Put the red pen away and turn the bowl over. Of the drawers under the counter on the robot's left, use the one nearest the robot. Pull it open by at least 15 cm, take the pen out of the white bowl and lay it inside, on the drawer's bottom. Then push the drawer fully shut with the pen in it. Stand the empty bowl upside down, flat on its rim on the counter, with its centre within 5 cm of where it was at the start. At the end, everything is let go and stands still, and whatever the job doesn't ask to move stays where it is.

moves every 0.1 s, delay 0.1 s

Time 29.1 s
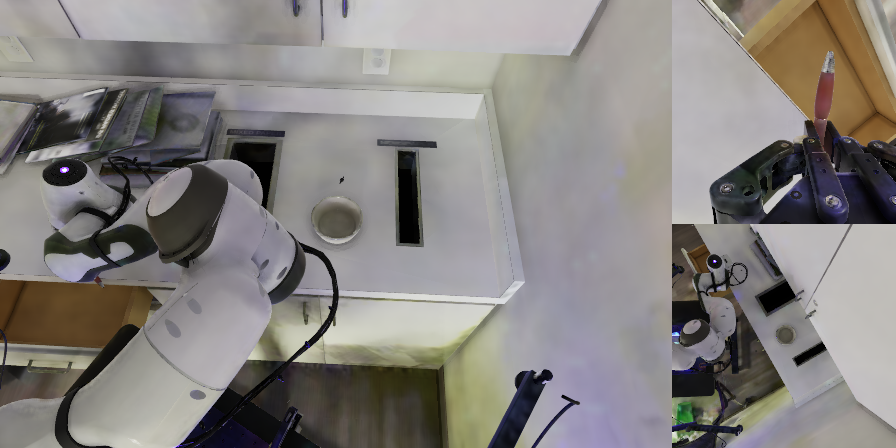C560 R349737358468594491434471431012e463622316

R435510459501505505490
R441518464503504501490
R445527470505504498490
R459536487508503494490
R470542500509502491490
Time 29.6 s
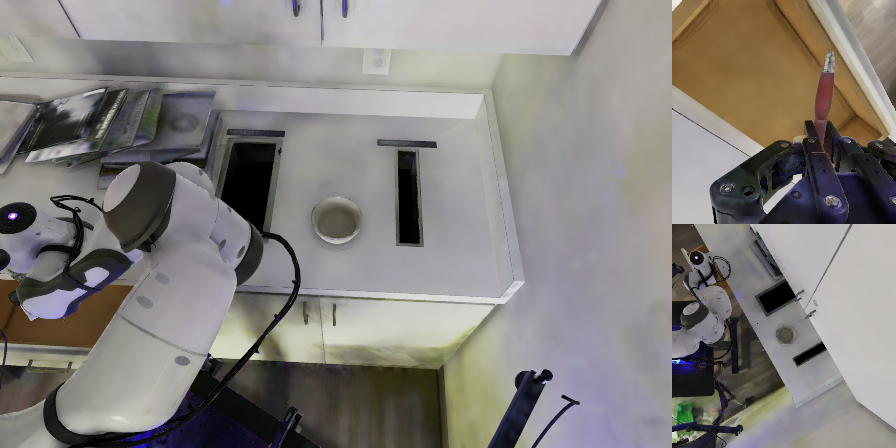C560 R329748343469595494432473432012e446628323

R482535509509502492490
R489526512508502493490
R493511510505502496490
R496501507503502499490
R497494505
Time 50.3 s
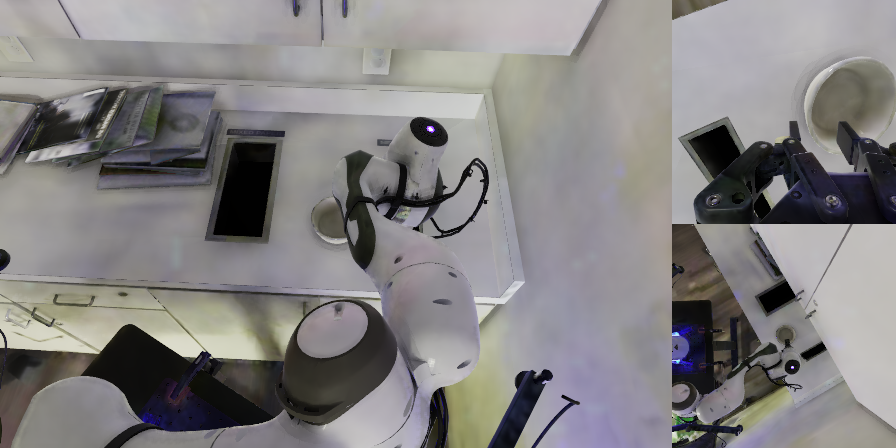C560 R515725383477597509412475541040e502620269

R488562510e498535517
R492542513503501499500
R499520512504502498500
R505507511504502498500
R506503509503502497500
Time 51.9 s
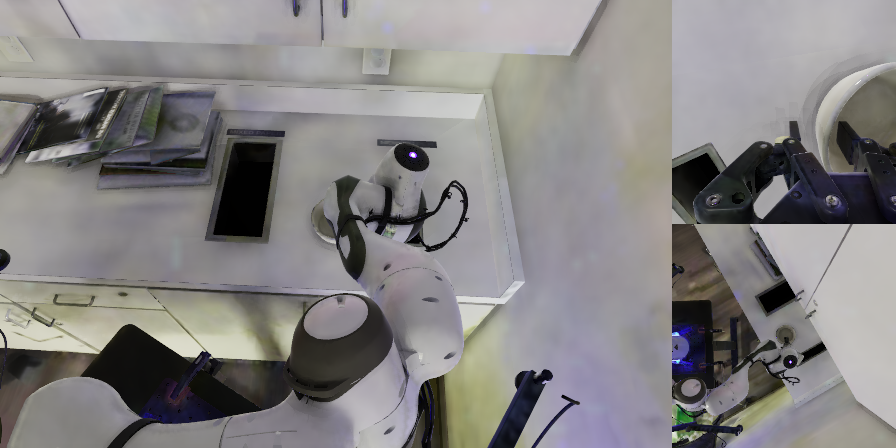C560 R512742385478597511412475541038e502629273

R500499500499500500463
R500499500499500500472
R500499499499500500482
R500499499499500500491
R500499499499500500493
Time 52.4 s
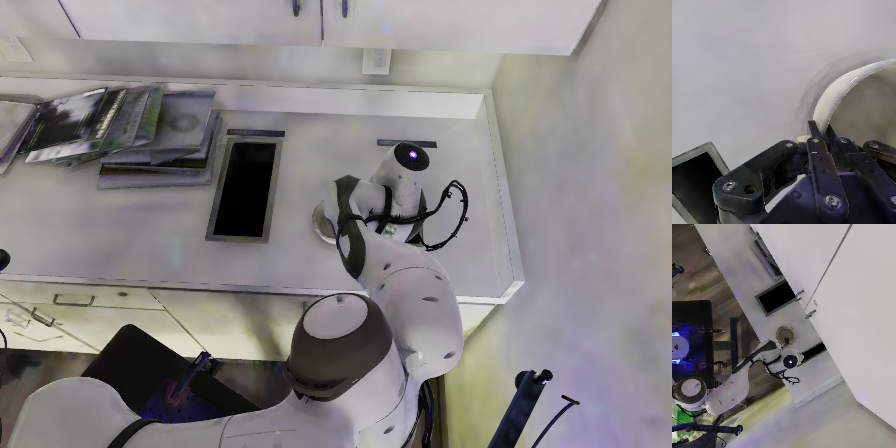C560 R512742386478597511412475541006e502629273

R500499499499499500493
R500499499499499500493
hold
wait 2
R500500498
R500487499500499497493
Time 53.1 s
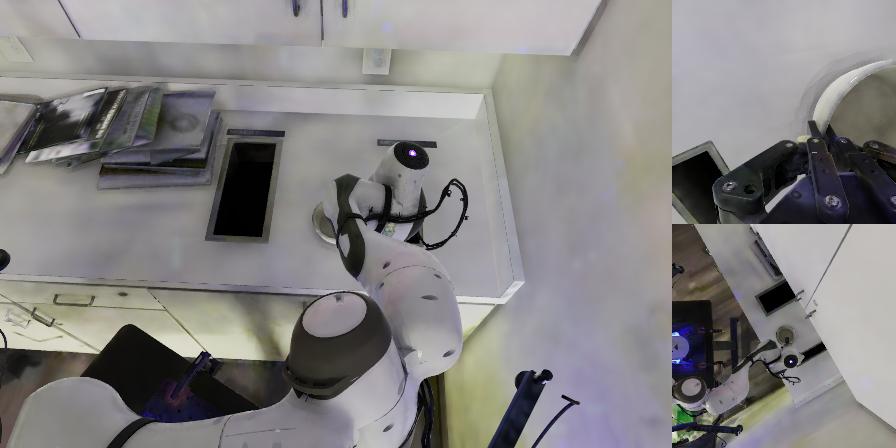C560 R512742386478597510412476541006e502628273

R501474499500498493493
R502467501500496486493
R501462502500494479493
R499464502501493475493
R497467502501493473493
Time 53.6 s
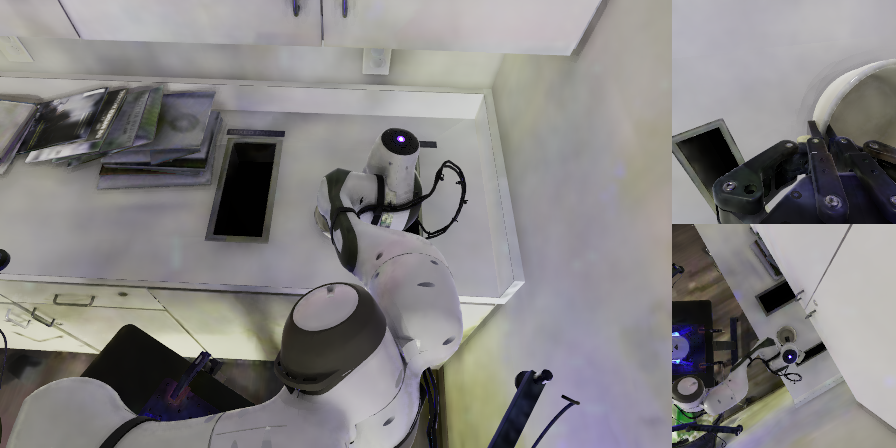C560 R514734388493599508407490537006e500620275

R497473500502493472493
R498477498502493472493
R498479498503492473493
R498480498503492473493
R496481498503492473493
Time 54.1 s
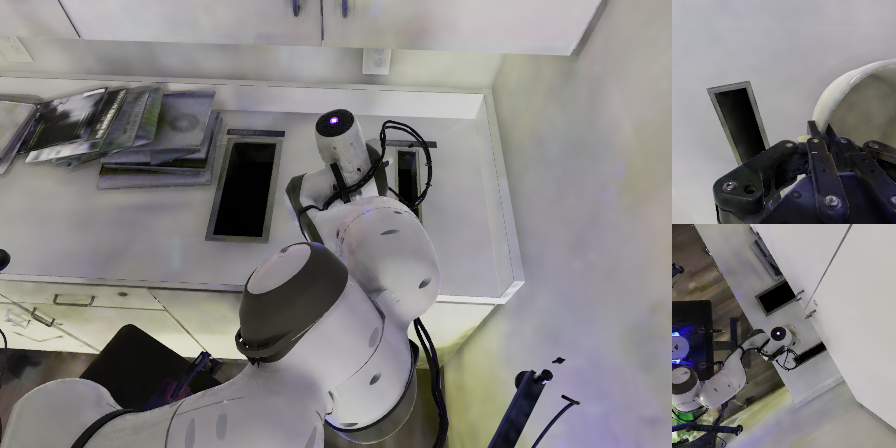C560 R515726390526596508407523528006e494607281

R494482499503492474493
R492483499502491474493
R492484498502491474493
R492485496501492473493
R491486496501492474493
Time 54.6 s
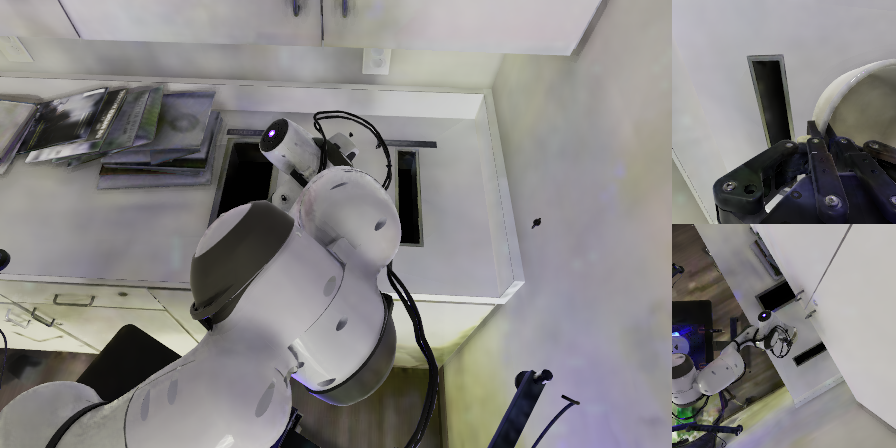C560 R514722392553584513416550521006e486599287

R490487496501492474493
R489488496501491474493
R489490496501491474493
R488492496501490474493
R487493496501490475493
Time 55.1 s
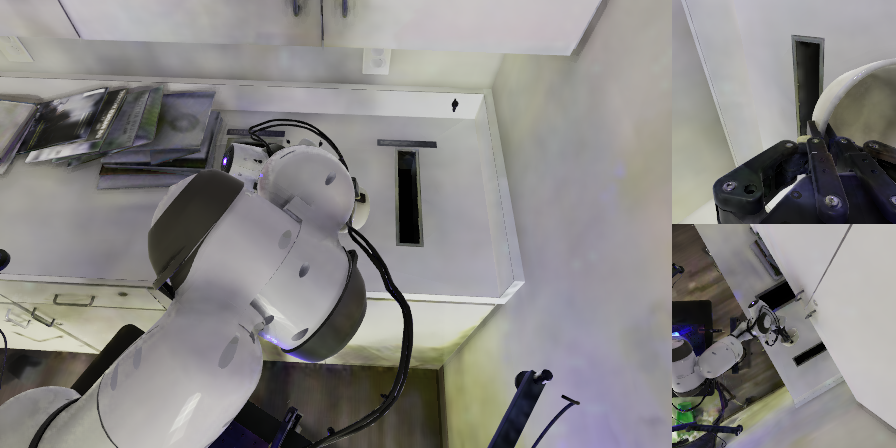C560 R513717393579559518439578513006e477596296

R486494496501490475493
R486495496501490475493
R485498496500490476493
R484502497500490476493
R484507497500490476493
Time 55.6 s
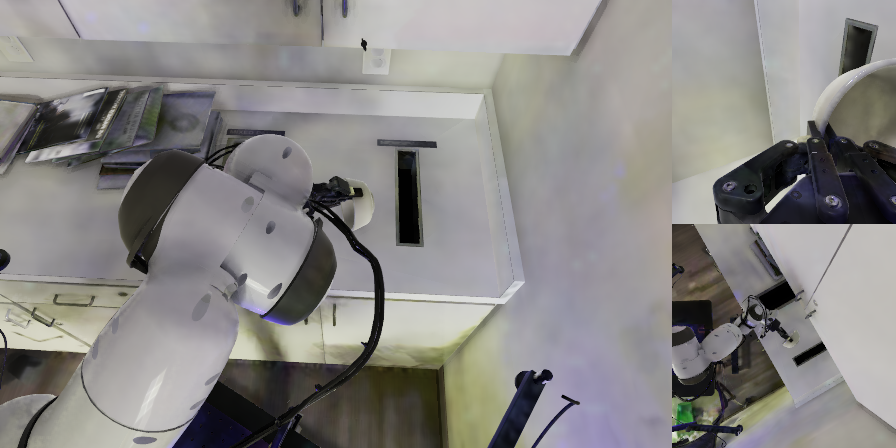C560 R512712394591531526465593509006e470598303

R484512497500490476493
R484517496499490477493
R485522497499490477493
R486525498499490477493
R488529499499491481493
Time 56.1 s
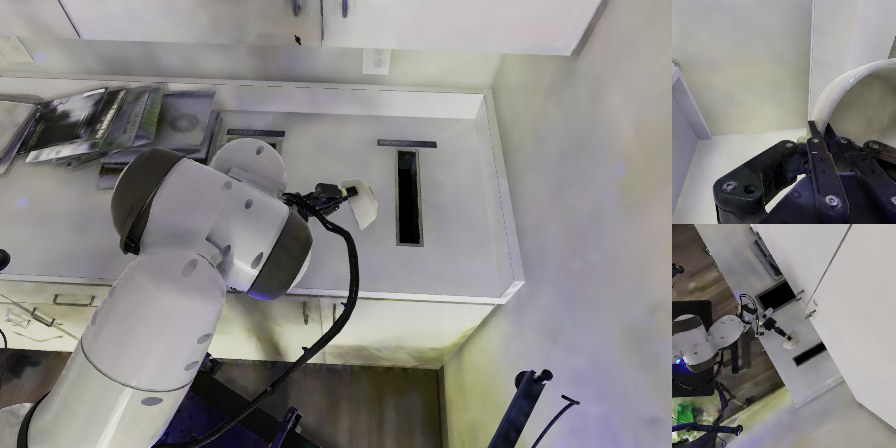C560 R509710393594499535498600507006e463606312

R489533499499493485493
R491535499498495492493
R493535499498497496493
R494534498498497499493
R495533498
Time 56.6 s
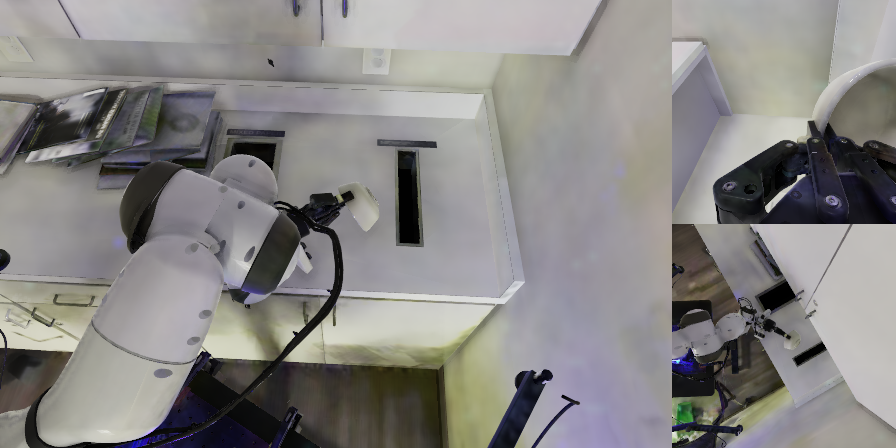C560 R508716394590483540515599508006e459618318

R494529497498498501493
R494525496498498502493
R493522495498498502493
R493520495498498502493
R493520494498498502493
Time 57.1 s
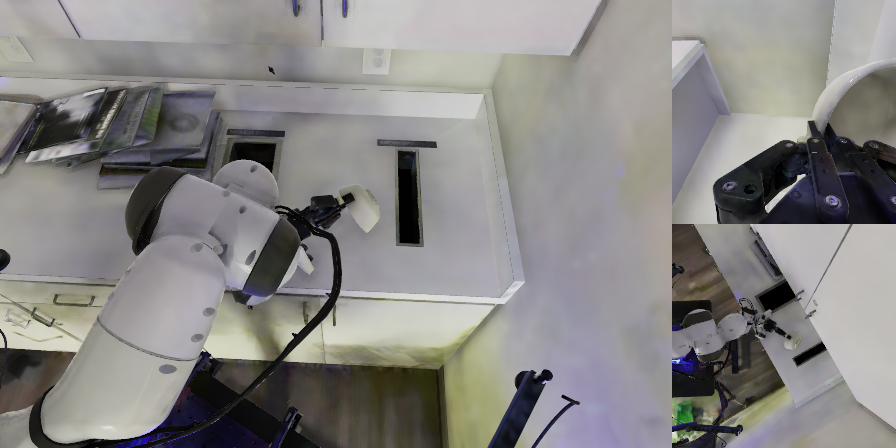C560 R508718395590482540516598508006e459622318

R493520494498498502493
R493519494498498502493
R496513496
R498506498
R499506498
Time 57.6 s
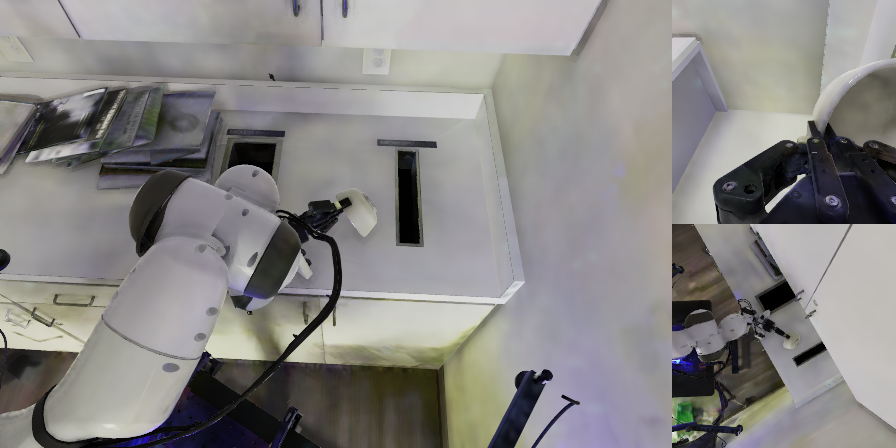C560 R506721394589483541516598507006e459624318

R500506498
R500506498
R500506498
R500506498
R500506498
R500506498
R500506498
R500506498
R500506498
R495507496498500503514
R490508494498500504505
R486510492498500505509
R485506491498501504500
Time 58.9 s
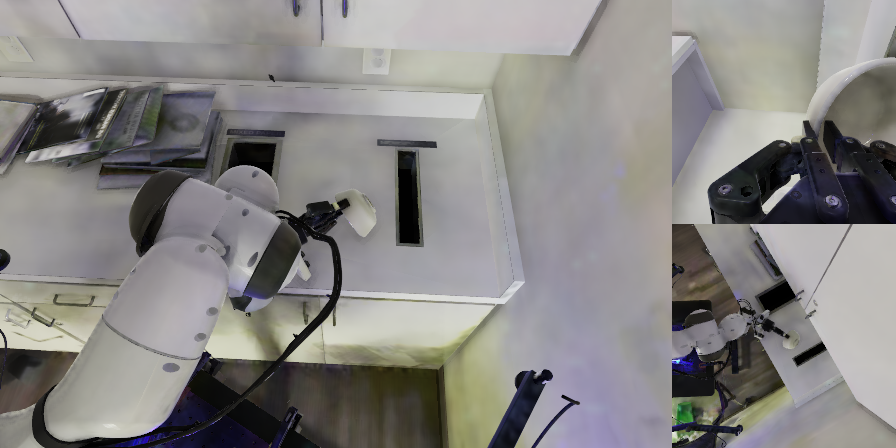C560 R504723393589484542514599507012e459624319

R486508491497501506507
R488506490497502506500
R490504490496502508510
R492501491496502509507
R495498492495502511515
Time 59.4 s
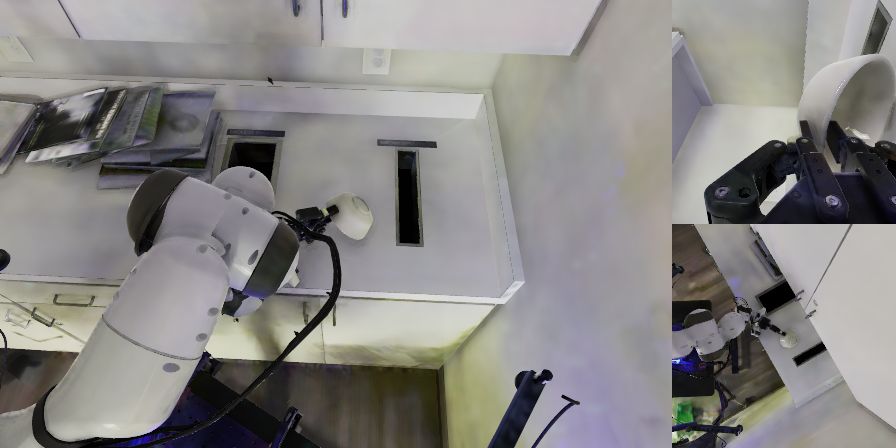C560 R498728391589491544508600503024e459623319

R496494493495503511509
R497490493494503512520
R497489494493502512512
R498488495493501511523
R500488495493501509514
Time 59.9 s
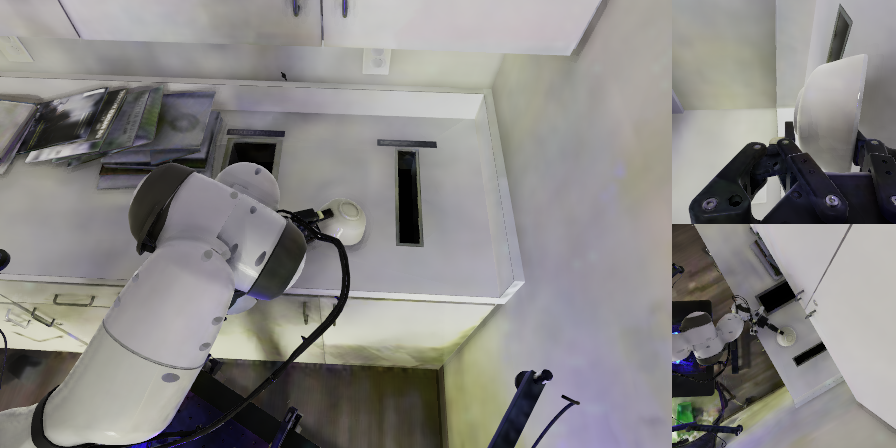C560 R495732389590509543491600498049e462618316

R502488496493501508525
R504490498493501508517
R505491499493501508523
R507491500493501508514
R506494500493501508513
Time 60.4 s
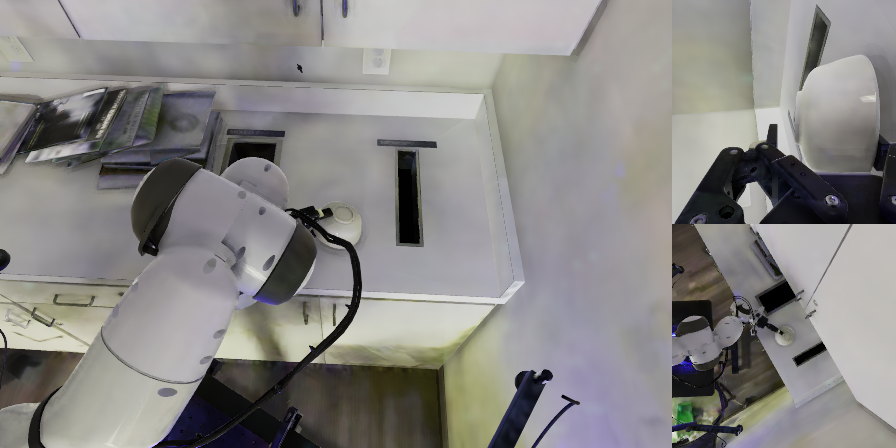C560 R495734389588523543479597492083e466613313

R504497499493501508500
R501499498493501507500
R500501498493501507500
R500502499493501508500
R501502500492501509500
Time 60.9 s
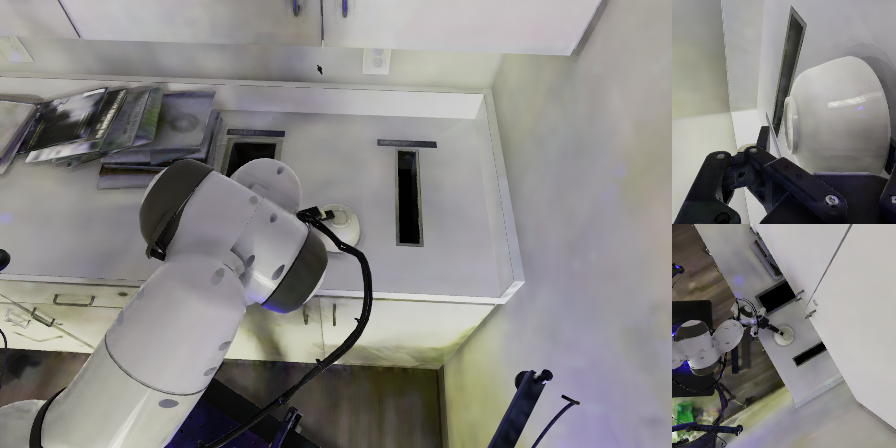C560 R495739388584535541468594487087e469611310

R501503500492501511500
R501503499491501512500
R500502499491501512500
R499500499491501512500
R496500497492501512500
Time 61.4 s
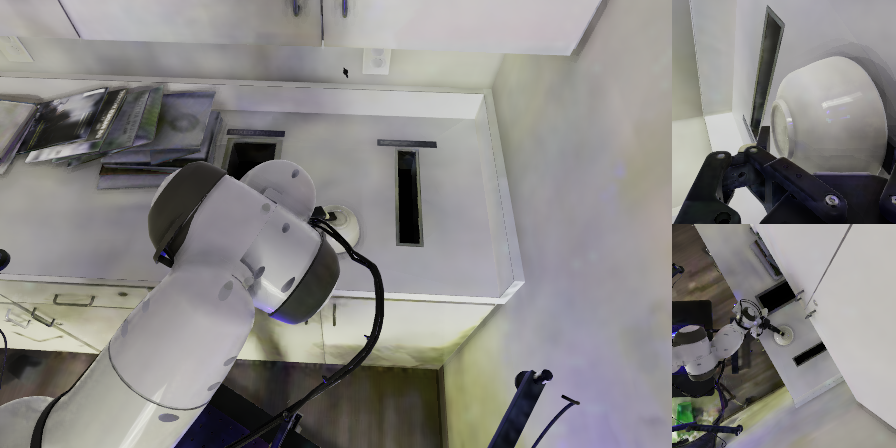C560 R495741388579548538456588481087e472608307

R494501497492500511500
R492499496494500507500
R490498495495500504500
R487496492497500502500
R483496490497500501500
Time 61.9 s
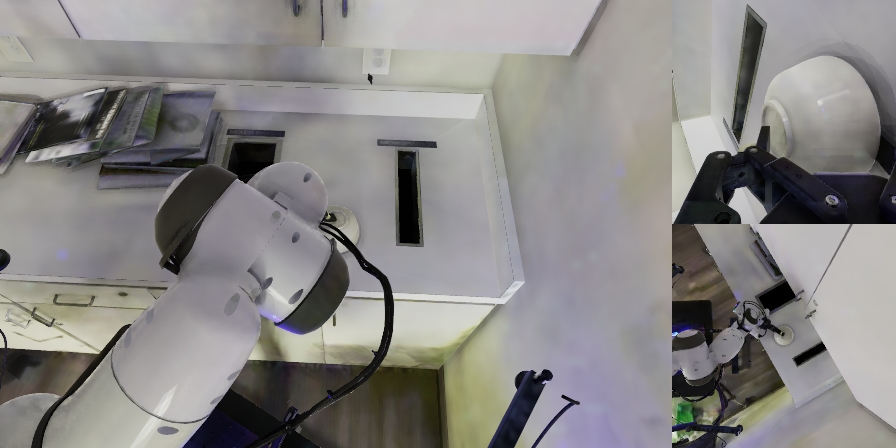C560 R493743388574557536447582477087e475606304

R481495488497500501500
R480494487
R480488485
R481483485
R482471485
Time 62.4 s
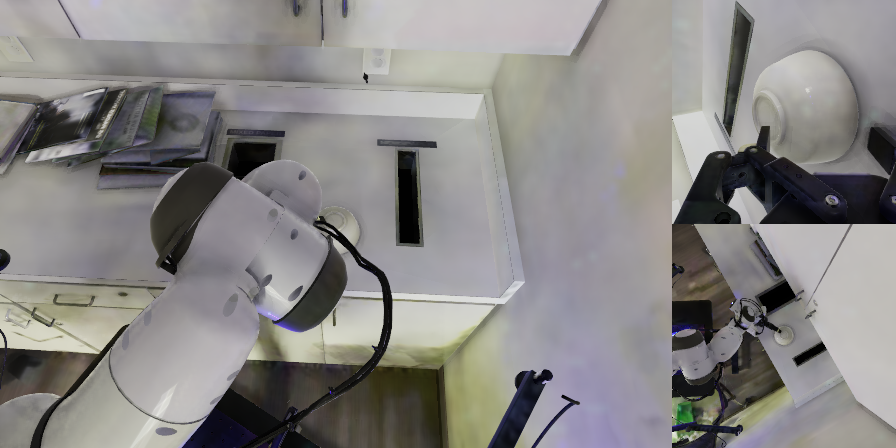C560 R486743385572560536446580475087e474605304

R485460486500502497500
R490453489500502496500
R494450490501502496500
R500459491501502496500
R505468492500502496500
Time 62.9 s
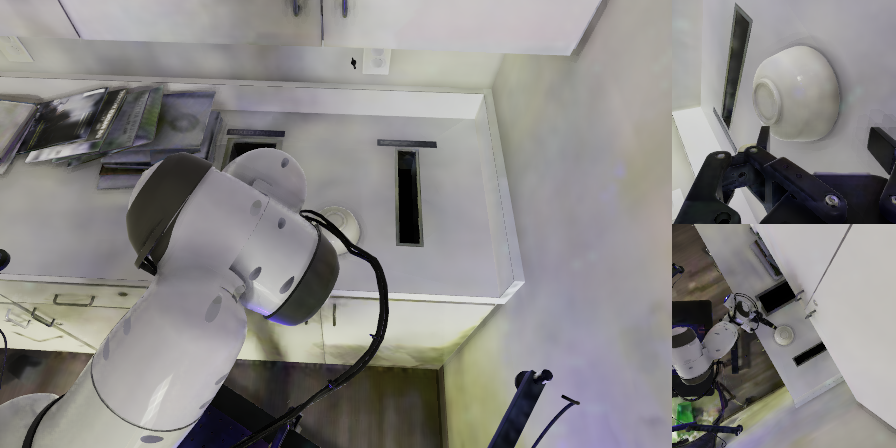C560 R477735383570562535444579474087e471598303

R508477493500502496500
R508482494500502496500
R508484496500502496500
R508484497500502496500
R506485498501502497500
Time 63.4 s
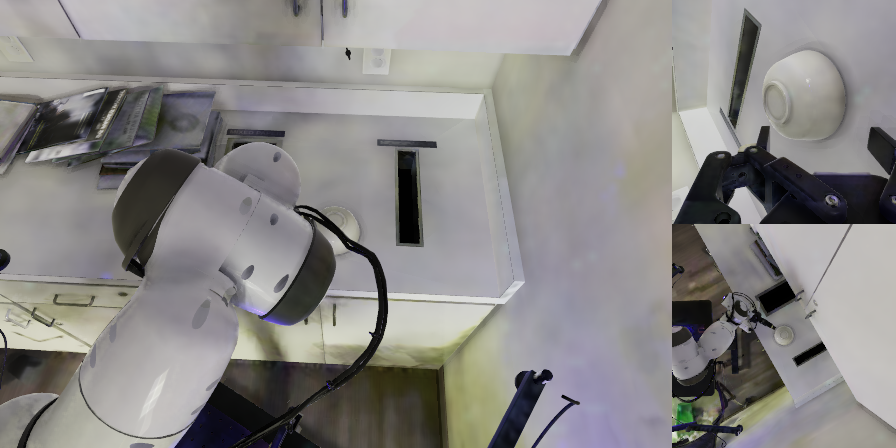C560 R478733381572561535445579474087e470595301

R504488499
R502493499
R501498499
hold
R499503500
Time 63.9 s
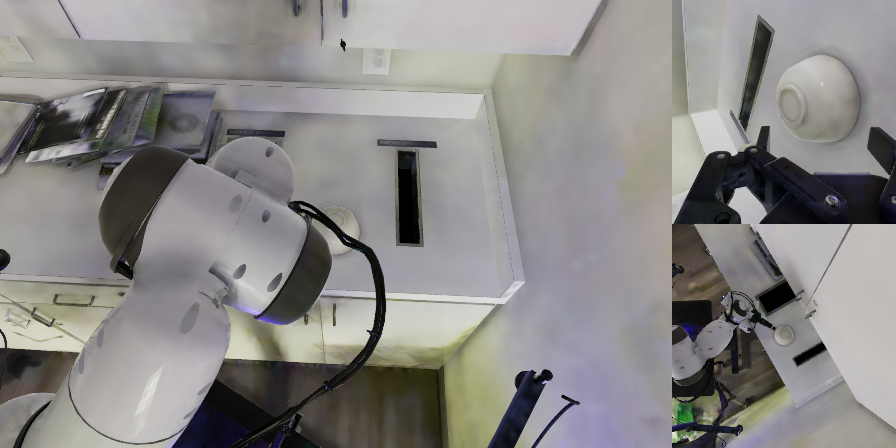C560 R479729381573559534447581475087e469592300

R499503501
R499503501
R500503501
R500503501
R500503501
R500503501
R500503501
R500502501
R500502502
R500501502
R501500502
R501500503
R500500502
hold
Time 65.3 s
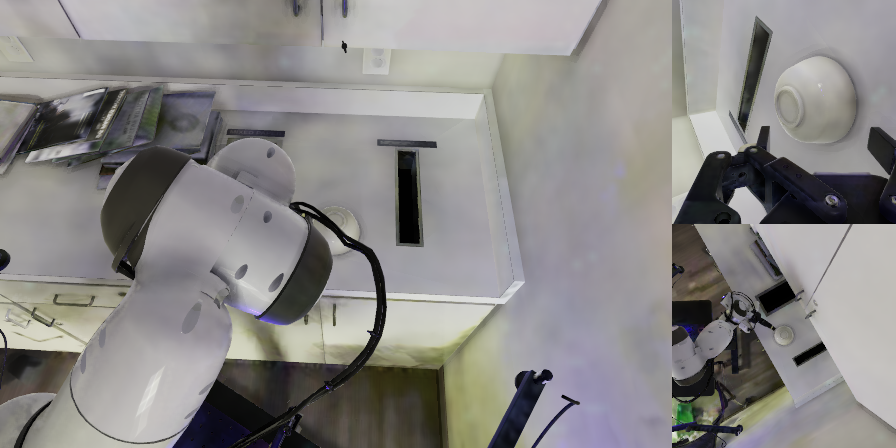C560 R479729380573559534446581476087e470593300

hold
hold
hold
hold
hold
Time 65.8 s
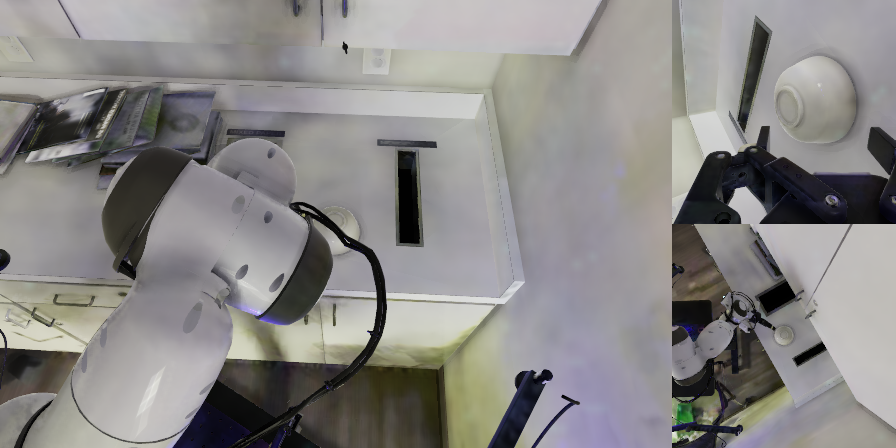C560 R479729380573559534446581476087e470593300

done
